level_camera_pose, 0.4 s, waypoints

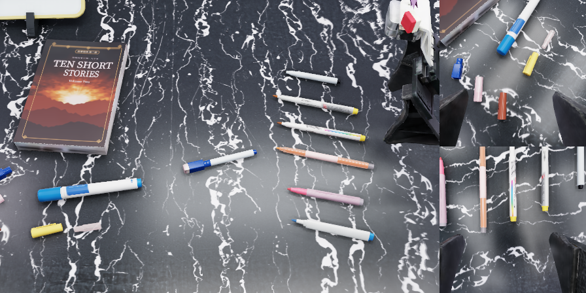R 244 601 452, -75 65 15, 21 2 98, 87. L -307 598 291, 71 42 57, 63 -2 -78, 87. Camera 701, 1 84 54, 100 -1 0
R561650363425565515521502598087 L423649323571542557563498422087

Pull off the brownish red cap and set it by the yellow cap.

done
